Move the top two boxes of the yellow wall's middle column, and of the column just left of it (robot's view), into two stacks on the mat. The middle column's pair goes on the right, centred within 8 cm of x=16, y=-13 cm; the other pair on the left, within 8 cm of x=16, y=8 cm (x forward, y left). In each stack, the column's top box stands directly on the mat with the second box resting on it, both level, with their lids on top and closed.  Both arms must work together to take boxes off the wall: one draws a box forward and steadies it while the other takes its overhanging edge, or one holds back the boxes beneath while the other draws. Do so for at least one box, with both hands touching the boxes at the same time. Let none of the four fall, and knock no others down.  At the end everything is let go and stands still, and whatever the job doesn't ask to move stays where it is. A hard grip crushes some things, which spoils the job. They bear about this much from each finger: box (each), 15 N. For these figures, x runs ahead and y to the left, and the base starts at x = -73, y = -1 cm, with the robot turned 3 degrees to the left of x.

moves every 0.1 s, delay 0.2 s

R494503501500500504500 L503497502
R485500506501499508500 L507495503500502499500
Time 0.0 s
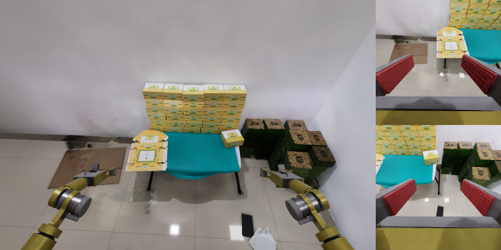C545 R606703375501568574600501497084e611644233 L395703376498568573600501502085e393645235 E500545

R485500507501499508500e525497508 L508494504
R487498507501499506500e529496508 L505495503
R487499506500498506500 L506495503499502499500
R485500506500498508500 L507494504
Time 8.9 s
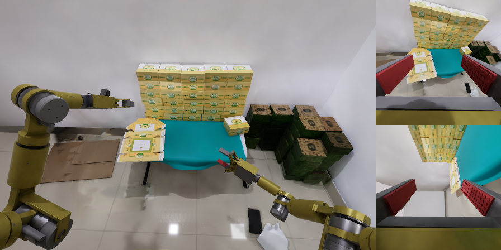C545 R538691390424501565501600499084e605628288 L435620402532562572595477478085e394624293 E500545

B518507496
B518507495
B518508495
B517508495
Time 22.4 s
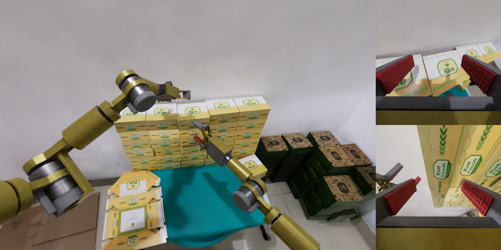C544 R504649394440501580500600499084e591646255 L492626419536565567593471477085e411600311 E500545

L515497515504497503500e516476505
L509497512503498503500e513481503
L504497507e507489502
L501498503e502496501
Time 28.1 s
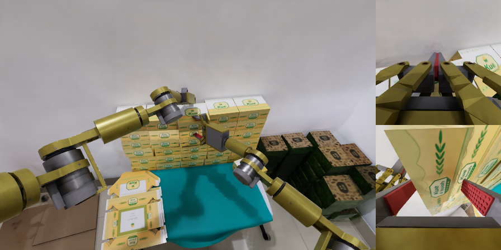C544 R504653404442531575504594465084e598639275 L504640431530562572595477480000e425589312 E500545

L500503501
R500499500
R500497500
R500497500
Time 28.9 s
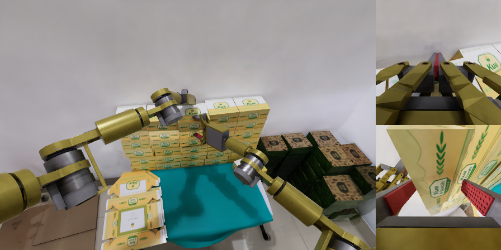C544 R504653404442531575505594465084e599638275 L504641432530562572595477480000e425589312 E500545

R500499501505500501500e502503496 L499501499
R500499502510500501500e497507488
R500503502509500500500
R500502502509500501500
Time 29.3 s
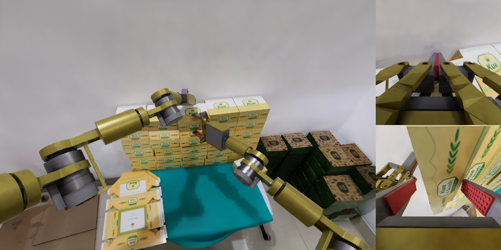C544 R504650404441526577504596471084e598639274 L504641432530562572595477480000e425589312 E500545

R500501502510500502500 L500501499
R500503501509500502500
R500502501509500502500 L500501499
R500501502509500502500 L500501499
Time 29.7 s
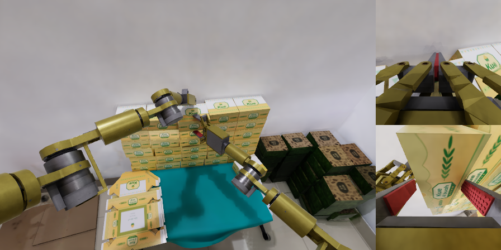C544 R504650405441513580503599486084e593642268 L504641431530562572595477480000e425590312 E500545

R499500502509500501500
R499501501505500501500
hold
hold
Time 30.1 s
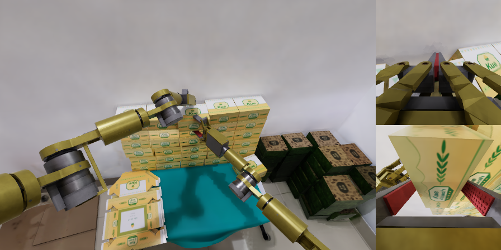C544 R504650406441501581501600500084e586642265 L504641431530562572595477480000e425590312 E500545

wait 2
R500501499500500500495
R500501498500500500495
R500500497500500500495
R500501497500500500495
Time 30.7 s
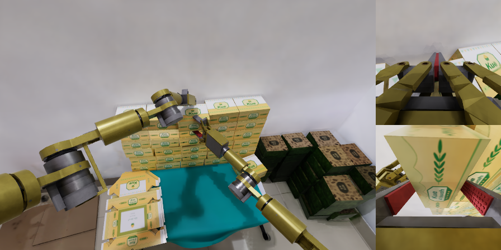C544 R504651406441501581501600500081e586642264 L504641431530562572595477480000e425590312 E500545

R500501498500500500495
R500501498500500500495
R500501498
R500501498
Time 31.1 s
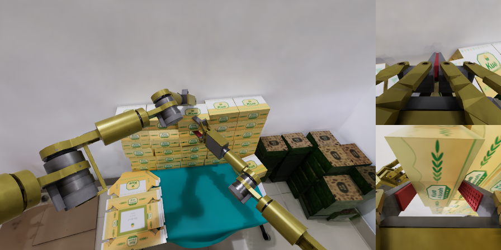C544 R504651405441500581500600500073e586642263 L504641431530562572595477480000e425590312 E500545

R501500497
R500500497
R500501498
R500501498e505501500
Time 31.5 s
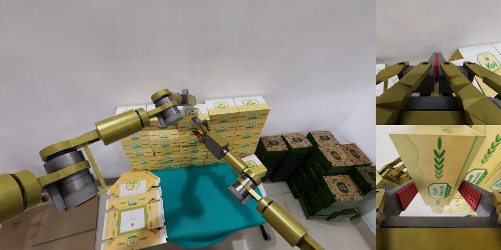C544 R504651404441500581500600500072e586643262 L504641431530562572595477480000e425590312 E500545

R500501499500500500495
R500500499499499500495
R500501500500500500495
hold
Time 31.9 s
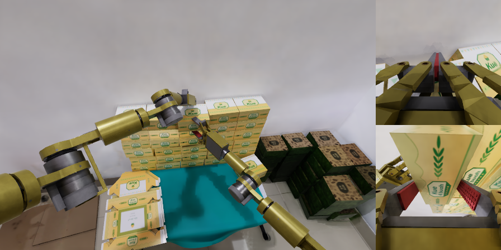C544 R504651403441500580501600500069e587643262 L504641431530562572595477480000e425590312 E500545

hold
hold
hold
hold
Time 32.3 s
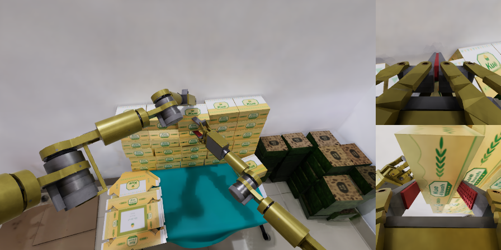C544 R504650403441500581500600500067e587643262 L504641431530562572595477480000e425590312 E500545

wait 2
L500495499
L500488499
L500488500
R501500497 L500488501
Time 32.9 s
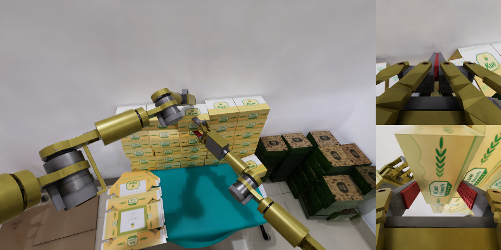C544 R504650403441500581500600500067e587643262 L504641430530563572595477480000e425590312 E500545

R501499494 L500487501
R500499493 L500487500
R500500496 L500493500
R501499494 L494498499500499500500
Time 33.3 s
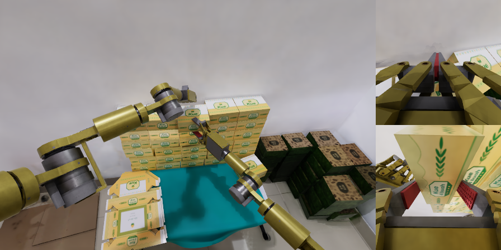C544 R504650402441500581500600500067e587644261 L504636430530563572595477480000e424588313 E500545

R502496489 L488500498500498501500
R501495487 L487501498500498502500
R501496487 L486502498500498502500
R502497489 L488501498500498501500
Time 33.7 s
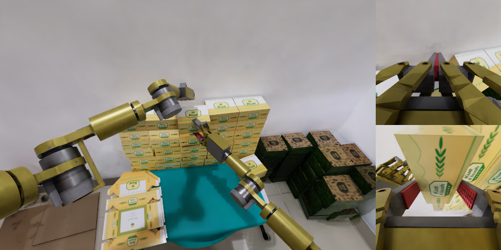C544 R504649398441500581500600500066e588645257 L501633430528563573596478482000e422589313 E500545

R501499491 L488501498499498501500
R501500492 L487500498499498502500
R501500492 L487500499500498502500
R501501492 L487501498500498501500
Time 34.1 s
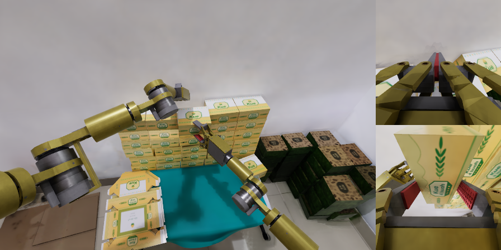C544 R505647394441500581500600500066e590646253 L495633429524564573597480485000e419590313 E500545

R501501492 L486501498499498501500
R501501492 L486501498499498502500
R501501491 L487500498500497502500e498506498
R501501491 L487501498e498507498
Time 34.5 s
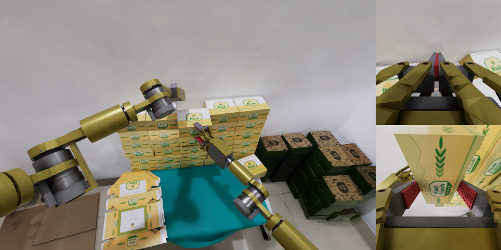C544 R505647390441500581500600500066e590647250 L489633429520565573598482489000e416592314 E500545

R501501492 L487502498499498501500
R501501492 L486501498499497502500
R501500492 L487500498
R501501492 L487500498500498501500
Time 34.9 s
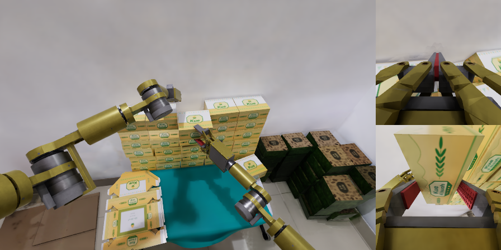C544 R506647387441500581500600500066e591648246 L484634427516566573598484492000e414594313 E500545

R501501492 L486501498499497502500
R501501493 L489500498
R501501493 L490500499500499501500
R501501494 L491501499500498502500
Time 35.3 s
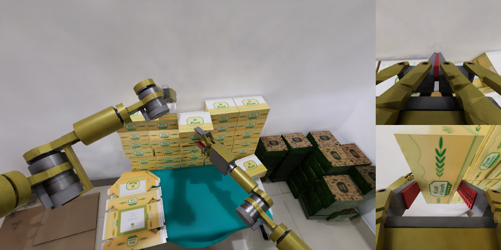C544 R506647383441500581500600500066e591648243 L478634426512567573599487496000e412595313 E500545

R501497493 L491498498
R501493490 L490494498
R501493489 L490493499
R501497493 L494496500
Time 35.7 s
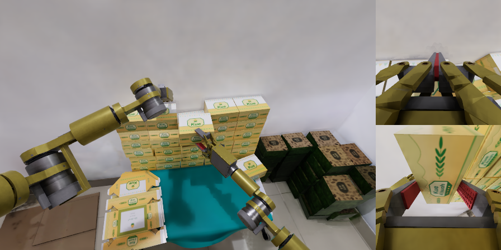C544 R507646380441500581500600500066e592648240 L473632426510567574599488498000e410595314 E500545

R501496493 L493496499
R501494490 L491494498
R501493489 L490493499
R501496493 L494496500
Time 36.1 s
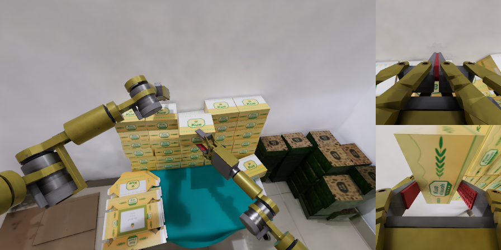C544 R507643377441500581500600500066e593649237 L470630425509567574599488498000e407595314 E500545

R500500498 L498499500e501505498
Le503505498
hold
hold
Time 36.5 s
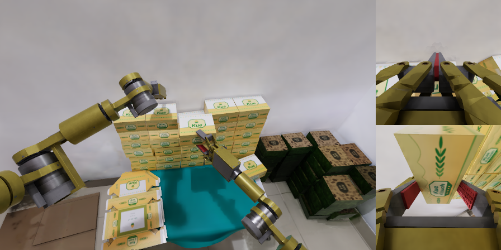C544 R507642374441500581500600500066e594649235 L467629425509567573599488499000e405596314 E500545

hold
R503527493496498499500e512501498
R518589476487495498500e535500489
R548651455479496497500e556497479
R538599469487498497500e535497485
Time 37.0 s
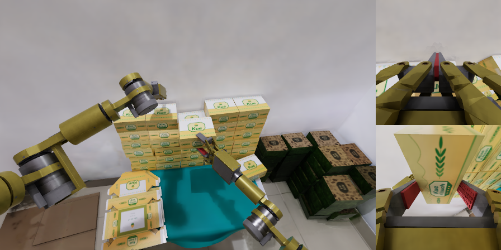C544 R509652371439504579500600494066e598649234 L467629425509567573599488499000e405596314 E500545

R563606461483501498500e543492485
R593624449480504497500e553487483
R580590459486504496500e540489487
R533533484495501498500e515495496
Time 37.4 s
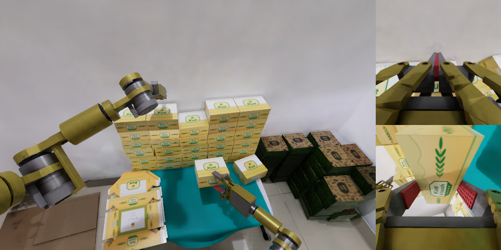C544 R533703353438527574503595469066e616647227 L467629425509567573599488499000e405596314 E500545

R506507497
hold
hold
hold
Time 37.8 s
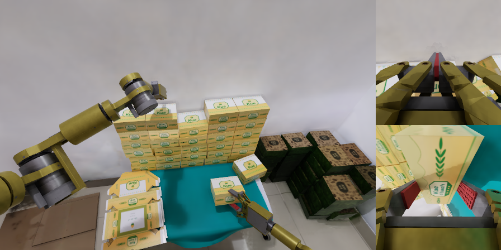C544 R548719346441535572505592460066e625644224 L467629425509567573599488498000e405596314 E500545

R500505501
R501509501500501499500
R501510500
R500510500
R500507500500500500517
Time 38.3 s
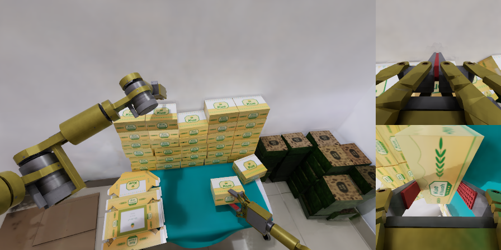C544 R548720346441535573505592460066e624644225 L467629425509567573599488498000e405596314 E500545

R500503500500500500517
R500504499500500500514
R500506499500500500505
R500506499
